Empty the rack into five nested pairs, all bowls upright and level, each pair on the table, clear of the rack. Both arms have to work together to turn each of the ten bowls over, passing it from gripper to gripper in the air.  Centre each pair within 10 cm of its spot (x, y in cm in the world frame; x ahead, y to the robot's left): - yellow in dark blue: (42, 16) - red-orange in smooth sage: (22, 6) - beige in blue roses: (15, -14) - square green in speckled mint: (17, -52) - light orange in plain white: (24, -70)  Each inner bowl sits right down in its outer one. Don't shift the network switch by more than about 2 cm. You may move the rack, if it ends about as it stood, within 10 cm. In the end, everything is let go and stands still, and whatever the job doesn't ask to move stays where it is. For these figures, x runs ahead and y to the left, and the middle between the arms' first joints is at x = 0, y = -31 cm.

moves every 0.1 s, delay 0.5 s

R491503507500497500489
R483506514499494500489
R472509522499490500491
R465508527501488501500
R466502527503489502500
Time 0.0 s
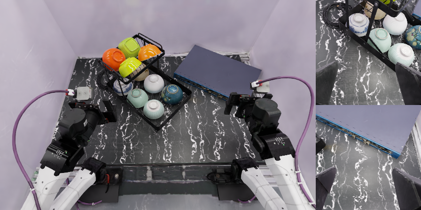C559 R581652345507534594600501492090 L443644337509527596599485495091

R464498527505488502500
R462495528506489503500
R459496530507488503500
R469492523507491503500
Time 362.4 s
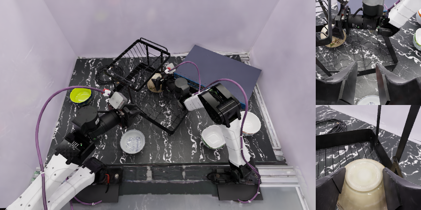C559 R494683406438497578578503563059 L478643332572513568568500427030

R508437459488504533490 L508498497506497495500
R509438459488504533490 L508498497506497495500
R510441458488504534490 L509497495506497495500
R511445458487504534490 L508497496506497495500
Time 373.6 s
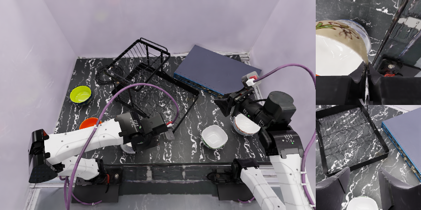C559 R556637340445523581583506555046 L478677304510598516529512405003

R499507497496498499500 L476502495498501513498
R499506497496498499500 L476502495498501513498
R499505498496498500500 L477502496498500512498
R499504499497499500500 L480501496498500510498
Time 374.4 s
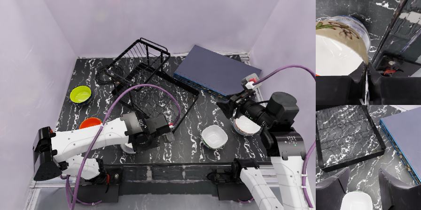C559 R557637338445525579582500557046 L476678304503599514528513405003

hold
hold
hold
L497509501
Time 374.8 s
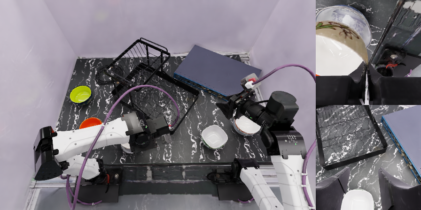C559 R557638338444527578582502558046 L473678303497599513527513405003

L494517502501500500498
L495524501
L498525502502500499498
L503524504503500498498
L505524505504499497498
L506522504504499497498
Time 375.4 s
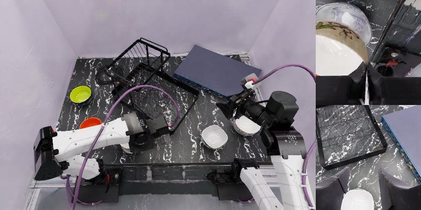C559 R557638338444527578582502558046 L471679303495599512526513404003

L505521504503499497498
L505519503502499497498
L504518502501499498498
L503513501
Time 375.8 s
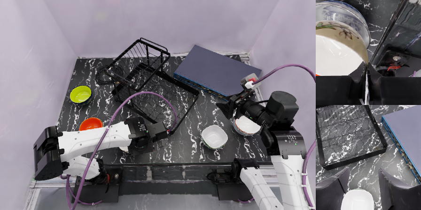C559 R557638338444527578582502558046 L469686302492599512525514404003

L502510500
L500509499
L500509499
L500509499500499499514
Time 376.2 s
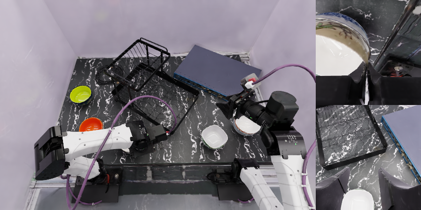C559 R557638338444527578582502558046 L470692303494599514525515404003

L500509499500499499508
L500508499500499500506
L503502499
L505499500
L503498500
L502498500
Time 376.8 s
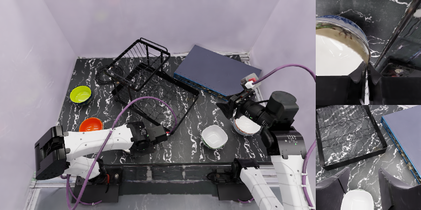C559 R558638338444527579582501558046 L469693303494599515525516404008

L502496499499499498506
L502494499499499498506
L503489499499499498505
L503484498
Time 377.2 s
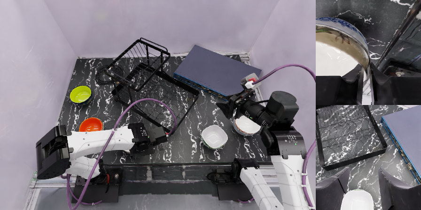C559 R558638338444527579582501558046 L469695303493599515525517405010

L504477497
L502474495
L494466499499497498500
L487460503499494497500
L478450513500489495532
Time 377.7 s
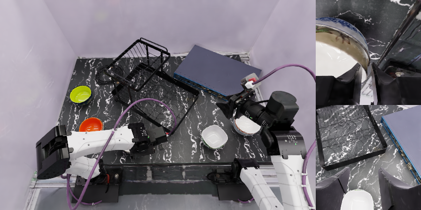C559 R558638338444527579582501558046 L470695304493599515525517405015

L470444521501485493532
L463444530502484493523
L459448533502485493500
L461459532501489495500
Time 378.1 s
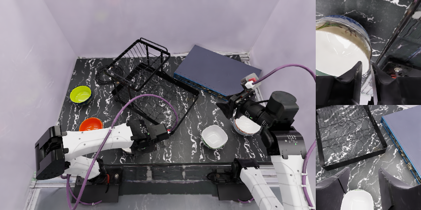C559 R558638338444527579582501558046 L471688304496599516527517405015

L466468529501492495500
L472474526501495495500
L483482516500499496500
L484484518502499495500
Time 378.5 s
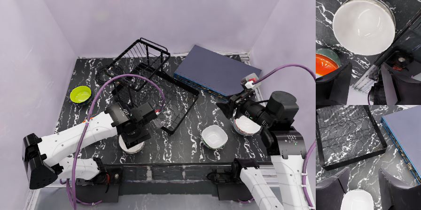C559 R558638338444527579582501558046 L464672313501598521547518414047

L483486522502498495500
L478484530503495494500
L484486525503497495500
L487488527503499494500
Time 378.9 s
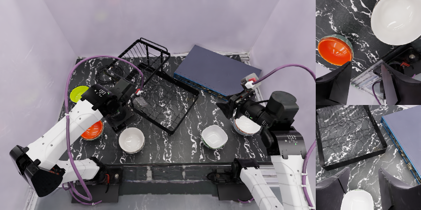C559 R558638338444527579582501558046 L453663324503597524562518424047

L486490530504499493500
L481488538506496492500
L486490531506497494500
L488491532507499494500
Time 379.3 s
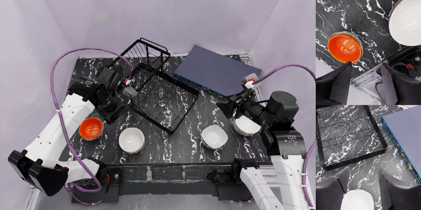C559 R558638338444527579582501558046 L446659331504596527570517430047

L487492535507499493500
L481492542508496492500
L485493535507497494500
L487494535508498493500
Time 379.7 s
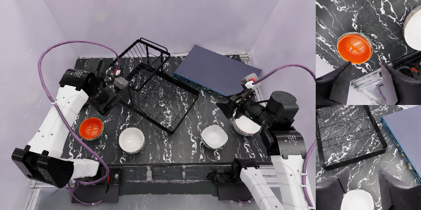C559 R557638338444527579582501558046 L439657339505596529576515437047

L486494537509498493500
L479494544510496492500
L484495536509498494500
L486497537509499494500
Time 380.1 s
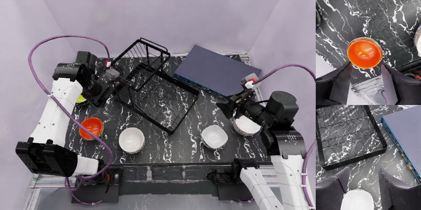C559 R557638338444527579582501558046 L432657348506594532582514444047

L486498538509498494500
L480498545511496493500
L484498538509497494500
L486500538509497494500
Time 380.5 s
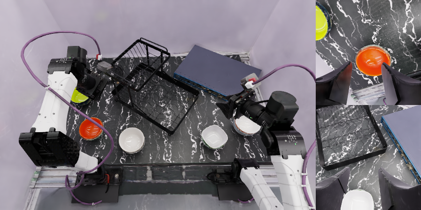C559 R558638338444527579582501558046 L426658356508593536587512451047

L487500540510497494500
L483502546511496493500
L486501538510496494500
L487504539510496494500
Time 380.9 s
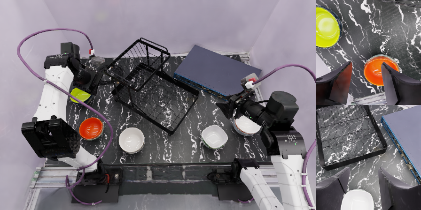C559 R557638338444527579582501558046 L420660365509591540590510457047

L489505541510495495500
L487507547511494494500
L489505539510495495500
L489507539510495495500
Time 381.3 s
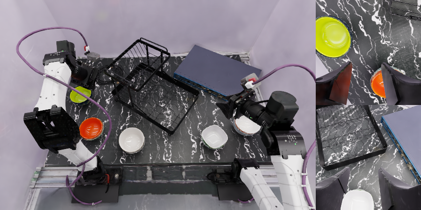C559 R557638338444527579582501558046 L414663374510589544592508462047

L489506541510495495500
L488510547511494495500
L490508539509495495500
L490510537510495495500
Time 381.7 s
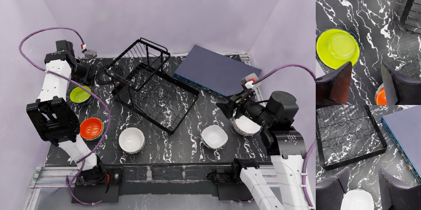C559 R557638338444527579582501558046 L410669383510587548595506468047

L490508540511495495500
L488510547512494495500
L491507539510496496500
L492508536510496496500
